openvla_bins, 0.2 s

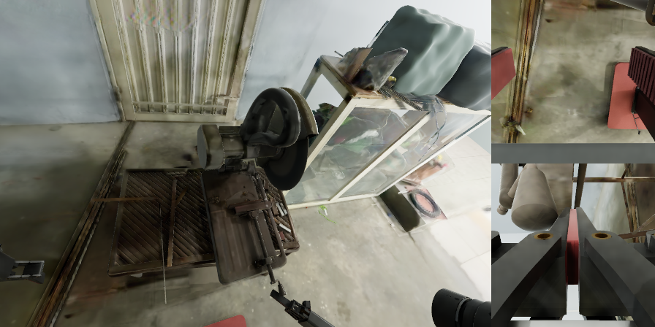R 112 503 783, -84 -50 22, -19 65 74, 0. L -552 293 494, -26 62 74, 93 -6 37, 86. Camera 864, 25 -61 -75

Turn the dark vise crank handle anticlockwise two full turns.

133 126 128 128 128 128 0 128 128 128 128 128 128 255
